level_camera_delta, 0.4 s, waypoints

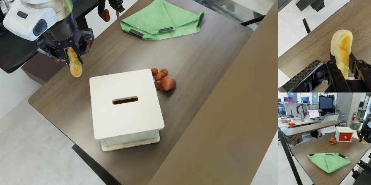R -173 473 335, 1 100 -2, 96 0 27, 27. Camera 542, 0 89 45, 100 0 0

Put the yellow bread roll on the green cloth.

R608471615503512501501
